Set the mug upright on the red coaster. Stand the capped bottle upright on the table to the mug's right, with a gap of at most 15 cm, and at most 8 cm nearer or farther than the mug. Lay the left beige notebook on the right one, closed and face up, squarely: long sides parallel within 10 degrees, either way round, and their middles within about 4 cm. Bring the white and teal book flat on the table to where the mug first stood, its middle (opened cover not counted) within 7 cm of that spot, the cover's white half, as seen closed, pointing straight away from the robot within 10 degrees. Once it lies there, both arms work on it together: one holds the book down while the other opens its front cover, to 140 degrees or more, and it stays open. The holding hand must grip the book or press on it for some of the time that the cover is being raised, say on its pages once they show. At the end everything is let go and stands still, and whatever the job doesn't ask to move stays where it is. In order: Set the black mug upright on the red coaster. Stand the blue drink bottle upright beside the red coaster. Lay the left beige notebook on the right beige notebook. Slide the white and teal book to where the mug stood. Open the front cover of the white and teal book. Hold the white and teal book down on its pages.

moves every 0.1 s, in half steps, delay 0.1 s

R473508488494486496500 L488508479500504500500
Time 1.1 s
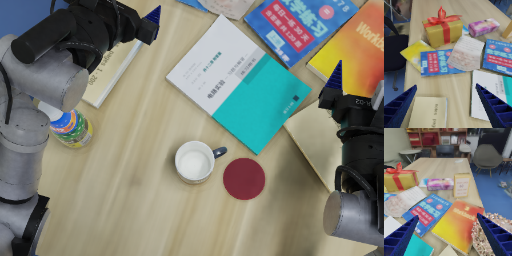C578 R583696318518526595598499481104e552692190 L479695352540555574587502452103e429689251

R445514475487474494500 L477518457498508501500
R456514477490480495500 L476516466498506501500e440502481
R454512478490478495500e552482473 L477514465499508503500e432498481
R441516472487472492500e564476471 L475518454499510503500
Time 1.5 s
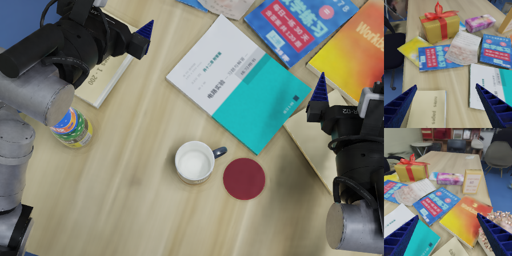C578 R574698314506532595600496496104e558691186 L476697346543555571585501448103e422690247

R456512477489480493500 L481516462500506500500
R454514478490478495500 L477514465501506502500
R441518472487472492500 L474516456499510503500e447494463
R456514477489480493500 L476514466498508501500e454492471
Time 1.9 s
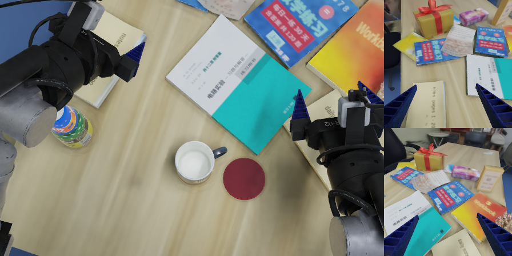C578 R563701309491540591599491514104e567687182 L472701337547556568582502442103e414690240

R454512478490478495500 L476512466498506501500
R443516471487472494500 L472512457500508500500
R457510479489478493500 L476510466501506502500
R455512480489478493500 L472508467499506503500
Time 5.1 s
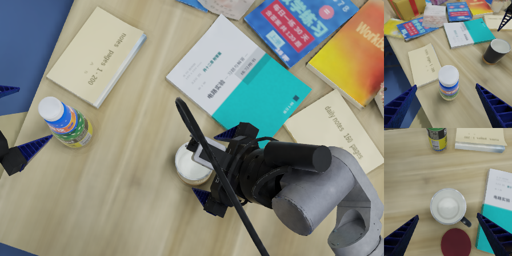C578 R509721279444579525540500591104e578676207 L437699299564561547559500419103e382670205

R491522505 L510528503
R484544508 L518556509
R485544505 L522554509
R489540504 L522554509
R487542506 L523562511
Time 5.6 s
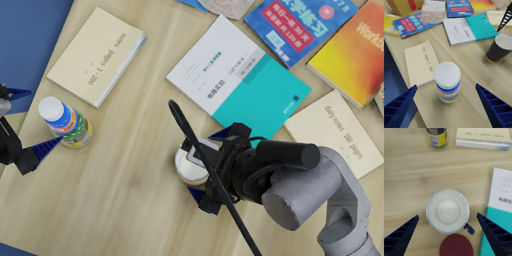C578 R507728281444579525540499592104e576678207 L440708300564561547559501419103e385674205

R490532501 L519548506
R490532501 L515542507
R487536505 L514544510
R491528499 L512532504
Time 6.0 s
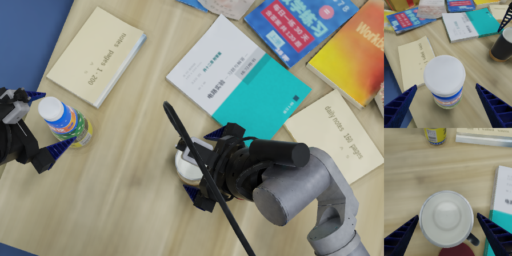C578 R504735282444579525540499592104e573680208 L443718302564561547559501419103e389677205

R497510499498500501460 L505512502499500498460
R500502500498500501460 L501502502500500500460e494496502
R498500501500500500460 L501500502500500500460
R498500501500500500460 L502500499500500500460
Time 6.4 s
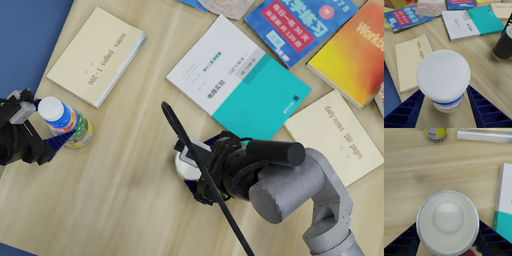C578 R504738282443579524540500592076e572681208 L444721303564561547559500419064e390678206

R500500500500500500460 L502500499500500500460
R500500500500500500460 L502500499500500500460
L502500499500500500460
L500500500500500500460
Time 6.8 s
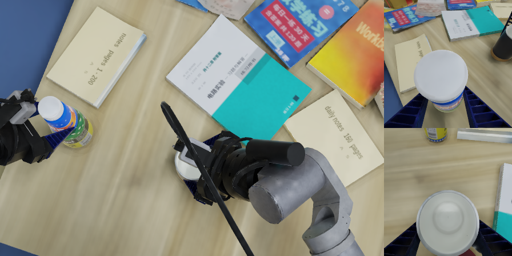C578 R504738282443579524540500592076e572681208 L444721302564561547559500419055e389678206

R500482500 L500480500
R500464500 L500460500
R500452506 L499448503
R502452506 L499450503
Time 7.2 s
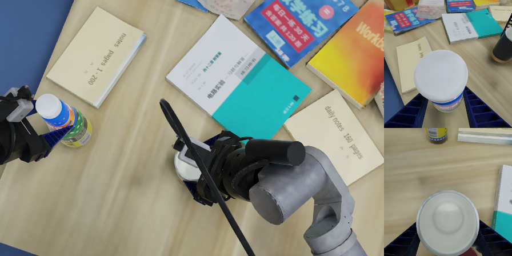C578 R503734281444579524540501592076e572680208 L444716302564561546559499419055e388677207

R501470504 L498470501
R499488504 L500490500
hold
hold
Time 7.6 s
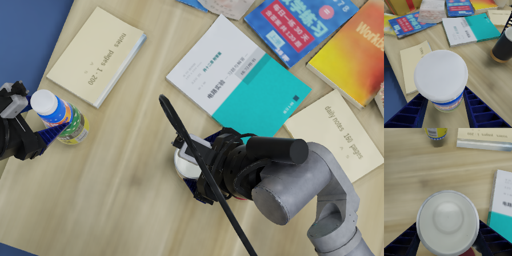C578 R503729281443579524540501592076e574679209 L444711302564561547559500419055e386676208

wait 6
R532500493500504500490 L518488496500506500490
R559500488500506500490 L537478491500510500490
R573504483500508500490 L547472490502512499490
R541502490 L530484494502508499490
R542504487500504500490 L528486495500506500490
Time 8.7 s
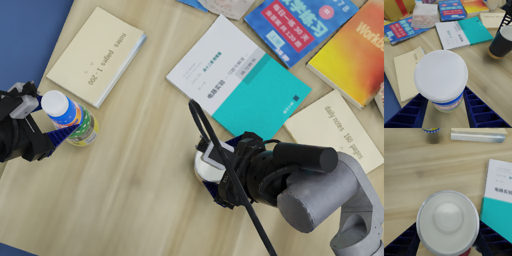C578 R514729280445579527543500590076e579677203 L450707301567561543554500416055e386676211

R556500485501506502490 L539480491500510500490
R574504483498508501490 L547474490502512499490
R541502490 L528484495500506500490
R530514494500504500490 L535480492501510502490
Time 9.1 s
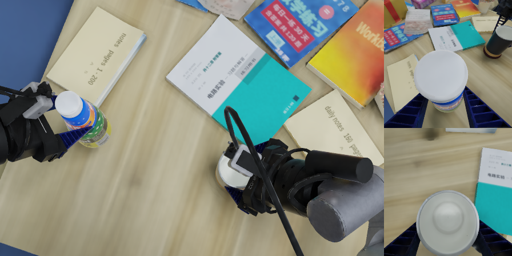C578 R525729277445579529546500589076e584675197 L457704299570560539549499413055e385677215

R531524491500504500490 L553472488501514502490
R530522489 L544476491502512499490
R511520494 L543476489502512499490
R501526497 L554470485500514500490
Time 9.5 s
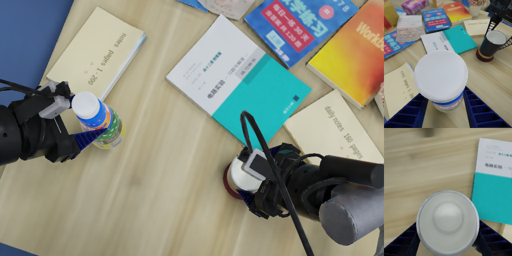C578 R530732276446579530548499588076e585674193 L466699297572561533542499409055e386677222

R499524496 L544474491503510501490
R497516497 L542476492503510501490
R497514499 L554472485500514500490
R497512497 L543476489502512499490
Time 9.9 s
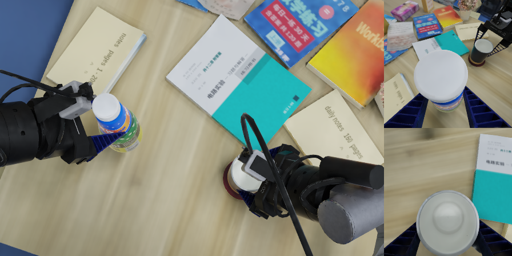C578 R531736276446579530548499588076e584675193 L475694294575561527535499406055e387678231

R497508497498500501505 L542480487503510501490
R497504497 L555478481501512502490
L547478484502512499490
R497502499500500500528 L546484480502512499490
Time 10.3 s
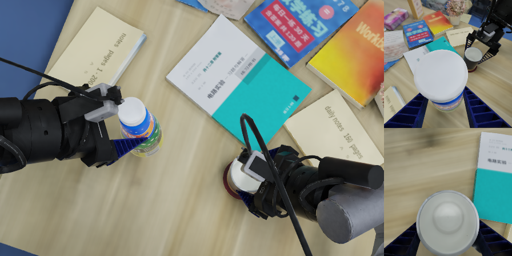C578 R530737276446579530548500588076e583675193 L485689291577561522527500404055e391678241

R497502499500500500528 L556486472500512500490
R499502498500500500519 L550484474500512500490
L550488472500512500490
Re509492501 L557490468502512499490
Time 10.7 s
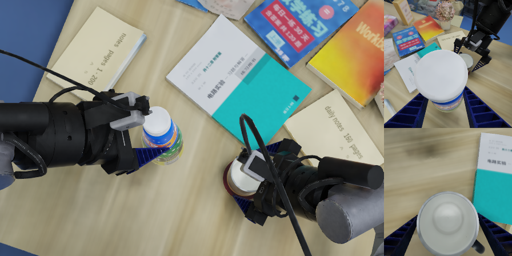C578 R530737276446579530548500588102e584675193 L495686286578561515520500402055e396679249

Re509492501 L554492466502512499490
R511472494 L551494465500510500490
R518442492 L553496465500510500490
R524430490 L555496462500512500490
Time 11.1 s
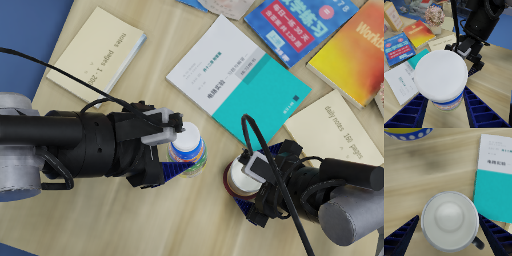C578 R531733275446579529548500588103e585673193 L506685279579561510512500401055e404680255

R517452494 L538498474500508500490
R519460500499502504500 L539500472500508500490
R523456498497504510500 L550502461500508500490
R530450502496506508500 L558502452500510500490
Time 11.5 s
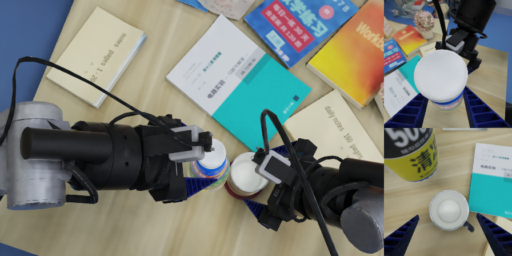C578 R535722273444577529549502587103e590669191 L515684272579561505506500400055e413681259

R522470501497504503500 L538502468500508500490
R524478509497508510500 L538502470500508500490
R529478511491512518500 L551504463502508499490
R541478513489514518500 L558504452500512500490
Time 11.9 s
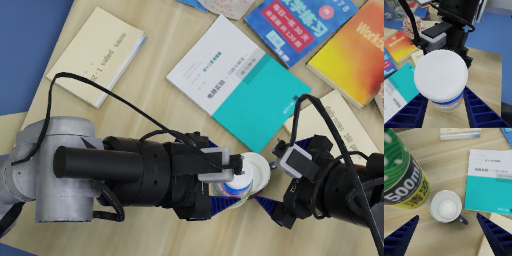C578 R539715274439574530552508585103e592666191 L524685265580560500500500400055e422683260

R529484509494508513500 L538504468501508502490
R527482512494510515500 L541506473501508502490
R534476513491512518500 L552514467500510500490e536492513
R540474518492514520500 L557514463500512500490e535490515
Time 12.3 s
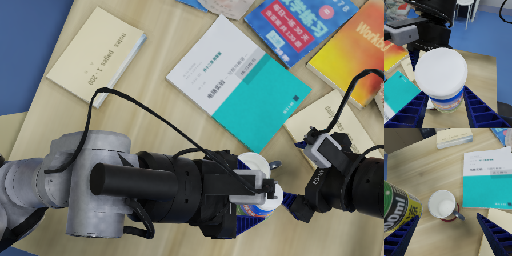C578 R545711276433568530556520580103e593665192 L534686257579560495494500400055e431683261

R541472520491514522500 L553528471501512502490
R545470518489516523500 L555538477500512500490
R538472518492514520500 L543540485500510500490
R535476515491512518500 L537546496500508500490e505490513
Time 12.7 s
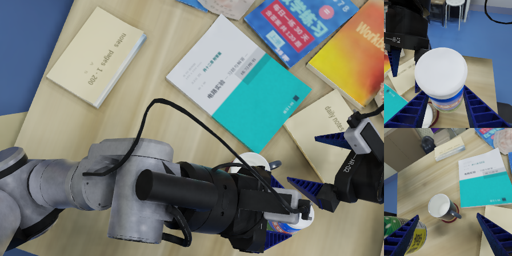C578 R552705279425558533559534573103e594664194 L545691251579560488485500401055e437682262

R536474517490512520500 L537558504501510502490e502486518
R538472518490514520500 L536566506501512504490
R538474518492514520500 L534566507501510502490
R535474515492514520500e499496522 L530562508500508500490
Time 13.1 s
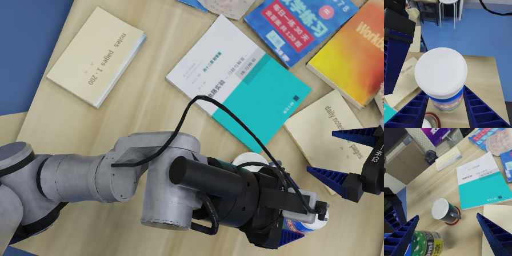C578 R559700282420549535559548566103e594662198 L553703252578560482477500403055e439681264

R531478515493512517500 L526556508498506501490e509488514
R524480515494510515500 L521546505499506503490e511484519
R514488510496506508500 L511540509503504503490
R506496504 L508532506
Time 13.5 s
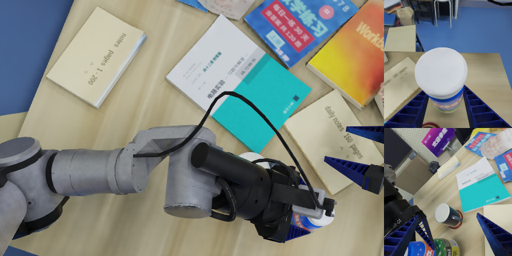C578 R564696284418542539557557559103e594662201 L558713253576561478472500404055e441680265

L506526500500502500490
R501498504 L504524501e500492511
R501498504 L503514501e499488515
L499512504
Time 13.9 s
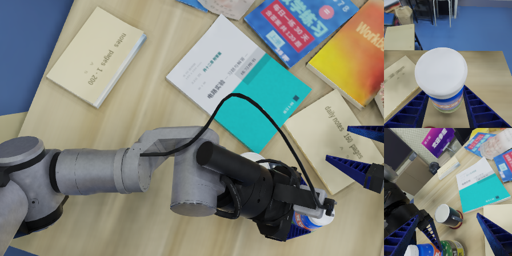C578 R565696284418541539557557559103e594661202 L559717253576560477471500404055e442679266

L501514502
Re508488497 L500518500
Re508488497 L499516498
L499514498e497492510
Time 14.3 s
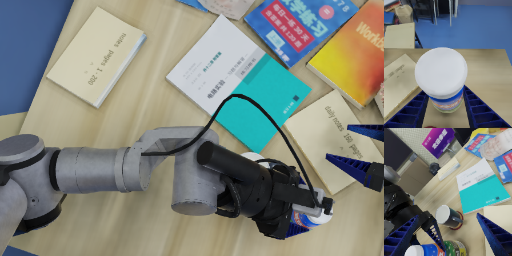C578 R565696284418541539557558559103e594661201 L559720254576561477472500404055e441679266

L500508500e498490511
L499506503
L499506503
L499504503
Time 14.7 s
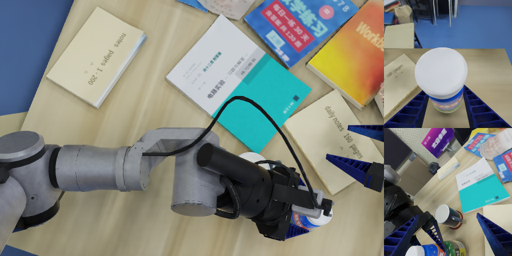C578 R565696284418541539557558559103e594660201 L559721253576560477471500404055e441678267

L499504503
L499504503
L498504501
L498504501
L498504501
L498504501
L498504501
L498504501
L498504501
L498504501500502500526
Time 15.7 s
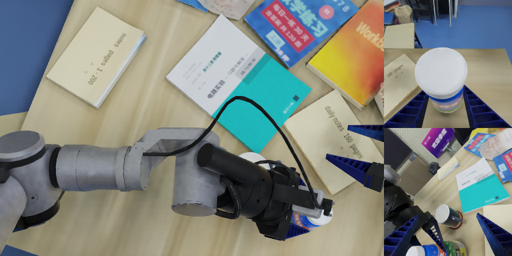C578 R565696284418541539557558559103e595660201 L559721253576560477471500404055e441678267

L498504501500502500526
L498502501500500500521
L503492497
L502494499
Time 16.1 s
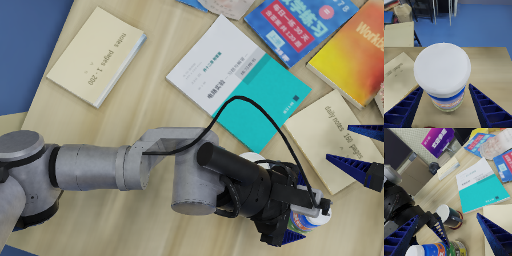C578 R565696284418541539557558559103e595660201 L559722254576561477471500404079e441678267

L502496499
L503496501
L466466512500500500512
L429436522500500500512
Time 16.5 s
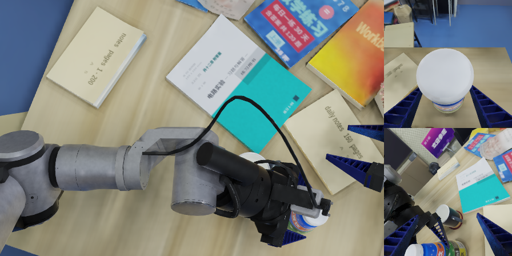C578 R565696284418541539557558559103e595660201 L557720254576561477471500404082e439677268

L418430531500496500514
L421438529500494500509
L432468536499486503500
L443496543497478503496
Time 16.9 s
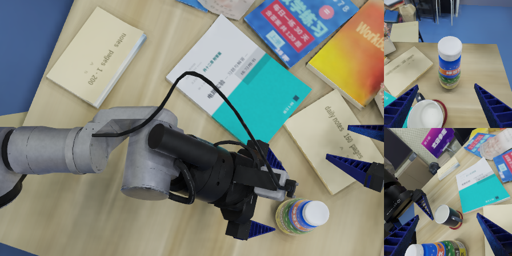C578 R565696284418541539557558559103e595660201 L542708261576561480475499403099e425673272

L458506532497484503500
L464512536497480503489
L461520545496472506491
L463522540496476506495
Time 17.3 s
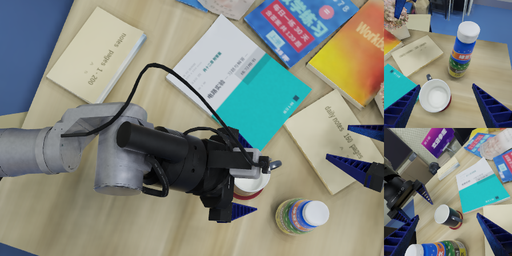C578 R565696284418541539557558559103e595660201 L533710269577563490491496400089e416673270

L463520540496476506490
L458524549496472506491e471514472
L461522541496476506495e476514472
L461522539496476506490
